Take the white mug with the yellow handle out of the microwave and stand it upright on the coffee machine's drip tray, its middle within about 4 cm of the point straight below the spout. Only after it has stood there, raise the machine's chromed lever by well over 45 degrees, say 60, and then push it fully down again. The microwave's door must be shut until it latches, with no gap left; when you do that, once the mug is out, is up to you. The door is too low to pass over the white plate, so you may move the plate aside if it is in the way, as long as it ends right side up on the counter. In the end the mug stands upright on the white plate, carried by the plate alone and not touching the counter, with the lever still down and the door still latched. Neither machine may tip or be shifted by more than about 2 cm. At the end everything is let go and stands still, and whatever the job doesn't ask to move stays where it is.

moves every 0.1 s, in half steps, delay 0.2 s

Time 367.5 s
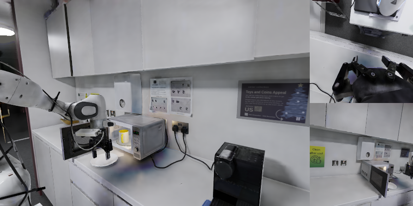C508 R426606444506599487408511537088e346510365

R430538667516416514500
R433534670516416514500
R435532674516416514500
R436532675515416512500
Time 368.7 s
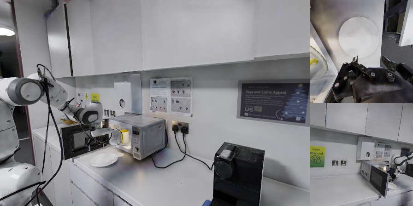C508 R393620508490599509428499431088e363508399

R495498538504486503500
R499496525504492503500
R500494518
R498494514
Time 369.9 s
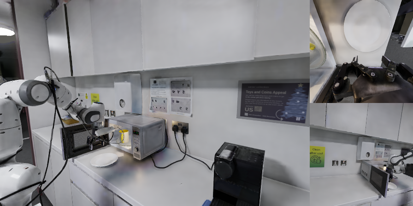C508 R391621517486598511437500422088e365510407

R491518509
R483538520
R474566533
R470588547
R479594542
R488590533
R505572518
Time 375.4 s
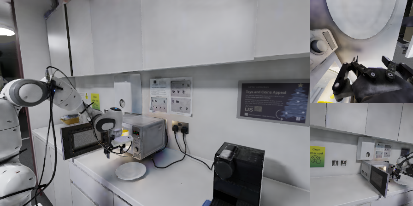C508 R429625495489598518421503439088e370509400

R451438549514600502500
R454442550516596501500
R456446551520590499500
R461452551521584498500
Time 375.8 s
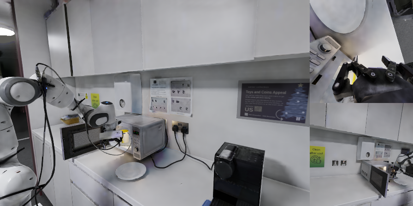C508 R423615504499596527402504482088e365508395

R467456550523580497500
R473460549524574495500
R480464550525570492500
R485470550528560488500
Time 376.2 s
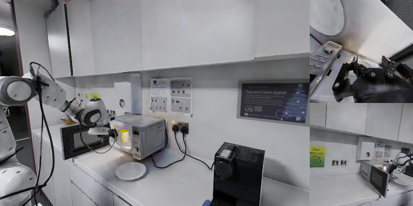C508 R417608513513593534403505524088e361507393

R489476550529552487500
R492484551530546485500
R496490554530542485500
R497494557529536483500
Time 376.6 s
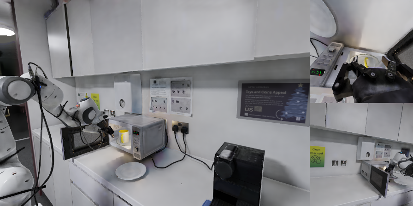C508 R415603521531587539414507551088e359507394

R499494565529534483500
R502492571529530483500
R505492572529528483500
R506494566526526485500
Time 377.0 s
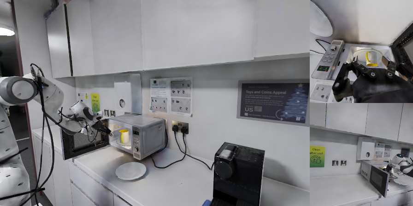C508 R414601528548576544425509566088e359508397

R507494559522522487500
R505494545515516495500
R505496531510510497500
R504496521506506499500
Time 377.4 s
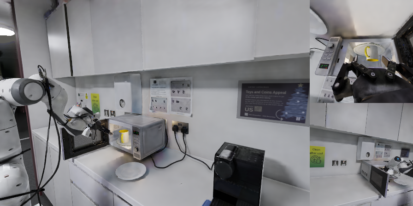C508 R414601535559566546434508574088e362509402

R503498514504506500500
R499500512
R499500512
R496502511
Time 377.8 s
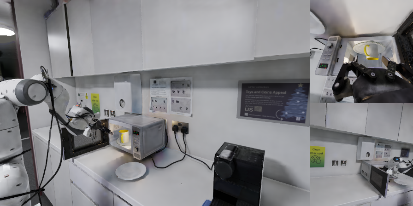C508 R415600537561565546436506576088e363509404

R497502508
R498502505
hold
hold
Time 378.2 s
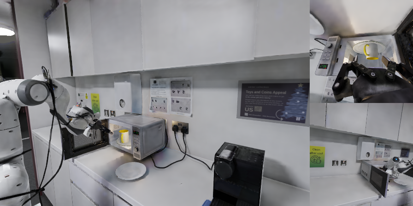C508 R414600538561564546437505577088e364510405

hold
hold
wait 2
R515512504500500500483
R528526511500502500483
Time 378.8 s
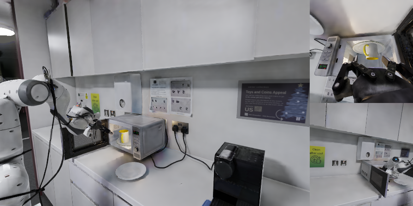C508 R414600538561564546437505578088e364510405

R542544521500504500462
R551558530501506502472
R557566538499506503460
R562570543499506503466
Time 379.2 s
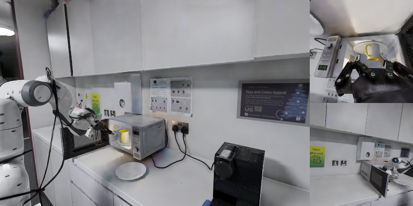C508 R419603539563564545438506578068e367511408

R559566546499504503476
R553560547502502504485
R542548544502502504495
R532538537
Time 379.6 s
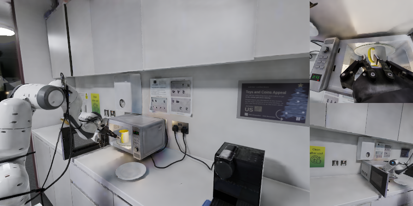C508 R428613543564564542440506580033e375515415

R519522529
R507510519
R502500513
R499496507
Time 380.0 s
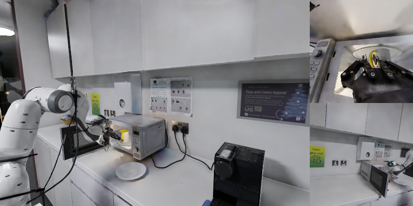C508 R433619547564565542441506581030e381519421

R500496504
hold
hold
hold
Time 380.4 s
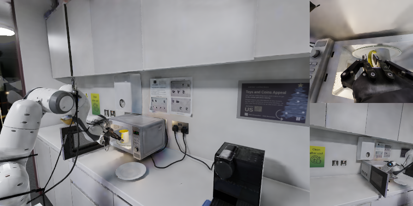C508 R433619548564565542441505581030e381520422

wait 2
R508500489500504500500
R520500477500512500500
R527500469500526500500
R530500462500540500500
R523500466498540501500
R514500475499536503500
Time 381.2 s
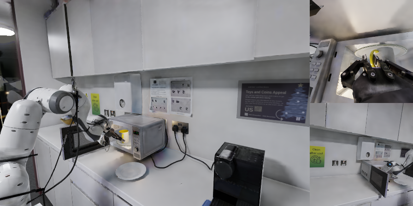C508 R437619546567564538447505585030e381520422

R507502483499524503500
R505504488499514503500
R504504491497508504471
R503504492498506505471
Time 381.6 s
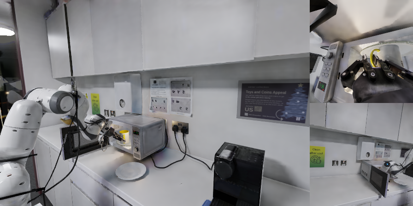C508 R439618543573563528461505592030e380520423

R502504490498506505473
R500506491497504504483
R499502494497502504490
R497502495496500502490
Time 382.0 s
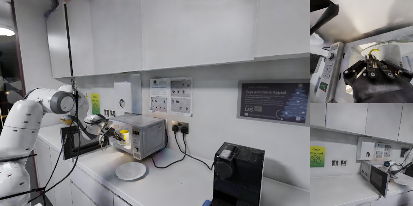C508 R439619543573563526463504593011e380520423

R497502495496500502490
R497502495
R498502496
R498502496
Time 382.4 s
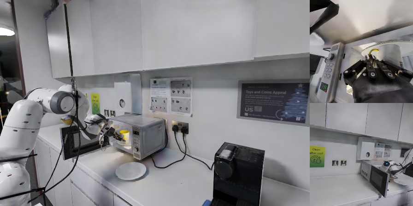C508 R439619542572564525464504593011e380520423

R498502496
R492486488
R487468482
R469462437500504500490
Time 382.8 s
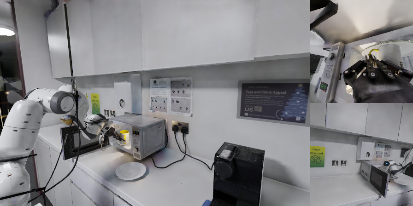C508 R439618542572564525464505593011e380520423

R451456395501508497490
R436454346500514496490
R427454311502518495490
R452458289504522496490
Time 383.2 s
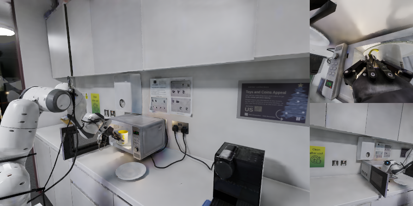C508 R436617536571566522465506594011e376517419

R481460279508526494491
R533464286510528493491
R574466299512528492491
R601472317513528494491
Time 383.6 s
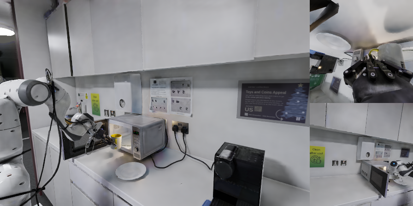C508 R429615509573567512475510596010e364509404

R610478331513528495491
R613478342513526495491
R616478352513522494491
R619476358513522494491
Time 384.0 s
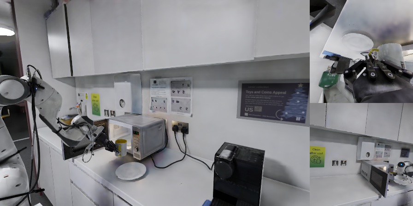C508 R441615484575566501490510599010e356507392

R620474361512520492491
R623474366510520493491
R627474369510520493491
R630472372510520493491
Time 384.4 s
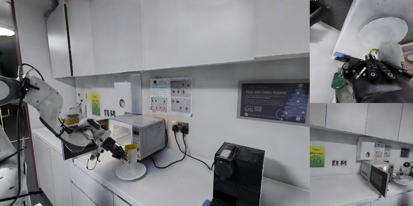C508 R462616457574566489506510599010e356507387

R637474375508520494491
R645474382508520494491
R651478386506518495491
R656480388504518494491
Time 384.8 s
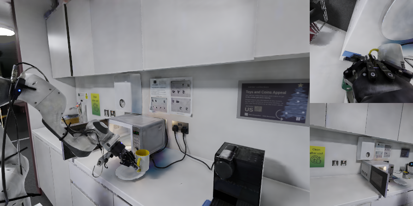C508 R479614434573566480520508598010e359507386

R661482388504518494491
R657484394504516494491
R653484399504514494491
R635484416504512494491
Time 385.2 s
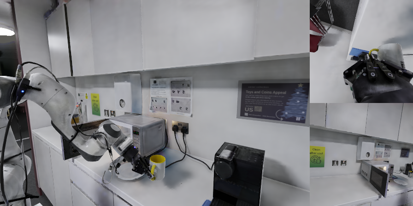C508 R498613414569566470533507594010e369507387

R618484432504508494491
R594484455504506494491
R575482471504502496491
R553482489504500496491
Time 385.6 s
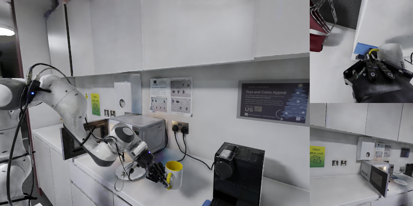C508 R514613398567565464542508590010e380510389

R538480501504498496491
R528480506506496495491
R523480506506496495491
R521480505505496493491
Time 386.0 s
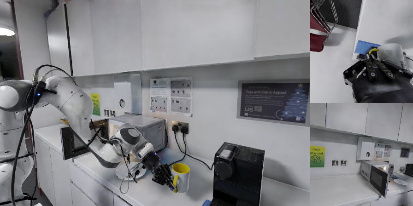C508 R519613395565565462544508589010e384511389

R521480505504496494491
R519482502504496494491
R513488500
R509494500
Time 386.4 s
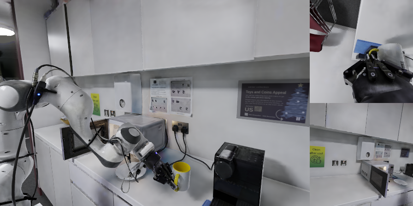C508 R521611396566565463543506590010e385511389

hold
hold
hold
hold
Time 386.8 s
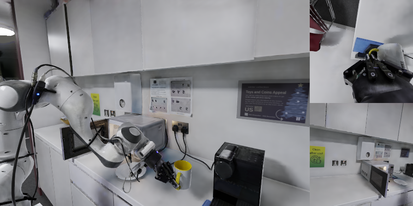C508 R522610396568564465542506591010e385511389

hold
hold
hold
R515506490
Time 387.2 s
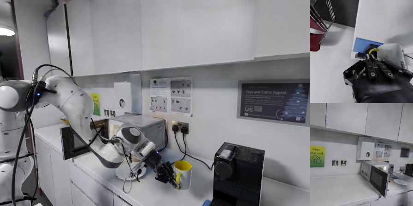C508 R522610396568564465542505591010e385511389

R532512479498498501491
R570526452496496500491
R603540428493494499491
R625548415493494499491
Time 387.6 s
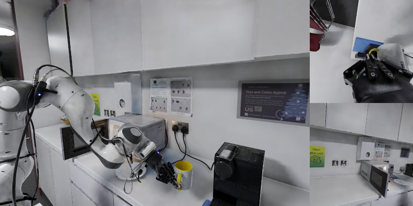C508 R524611395569564465542505591010e387512389

R636552414493494499491
R630544430496494500491
R623534447496494500491
R610522460496494500491
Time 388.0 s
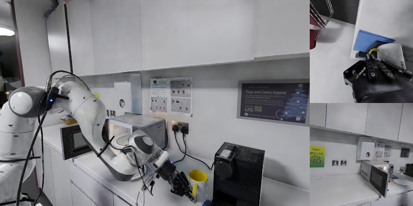C508 R539616382569563464540507591010e400518390

R599516466
R572520477
R549528486
R529530495
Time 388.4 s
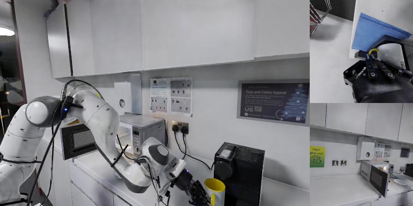C508 R553620375570562464539508592010e412526389

R517530498
R510518497
R507506496
R504508494500500500518
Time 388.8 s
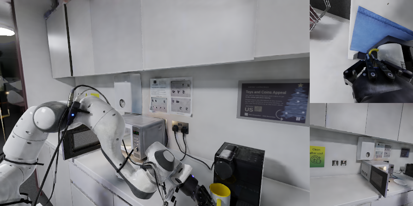C508 R557625374570562465538509592010e416531389

R503512492500500500518
R503512492500500500517
R501514493500500500508
R499516498
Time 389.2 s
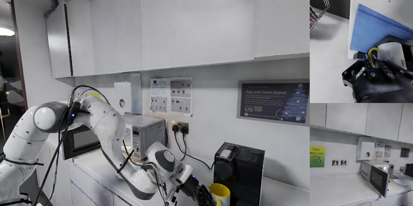C508 R558625374571561465538509592024e417531389

R499516498
R499514498
R499514498
R500514500
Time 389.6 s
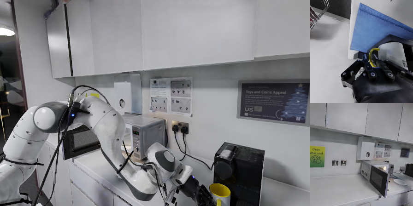C508 R558625373571561465538508592027e417531389

R500510500
R501506502
hold
hold
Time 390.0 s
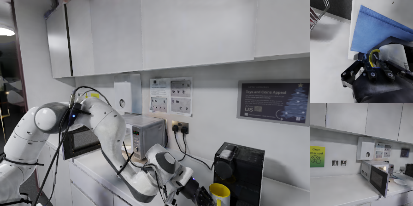C508 R558627373571562465538508592027e418532389

hold
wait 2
R487490509
R471480514
R449460523
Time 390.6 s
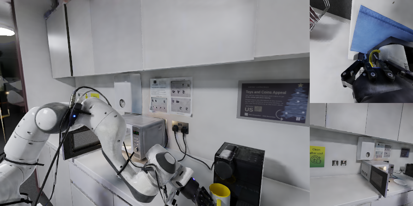C508 R558627373571562465538509592027e417532389

R428442530501498502500
R428426523503490505509
R434418511504482509509
R448418499505472513514
